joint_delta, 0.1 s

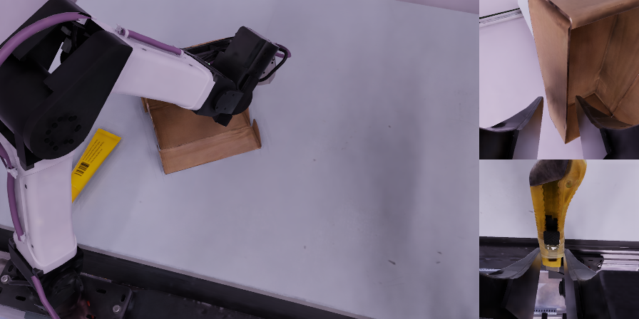R joints 16 90 96 -86 3 14, 254 -231 234, 20 -1 -98, 4 -100 2, 25. L joints -29 111 60 1 -52 49, 421 245 91, 73 49 -47, -40 -25 -88, 37. Camera -112 3 723, 49 13 -86, 25 -97 0

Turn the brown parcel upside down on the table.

R484496539527508494475 L500500500500499500470
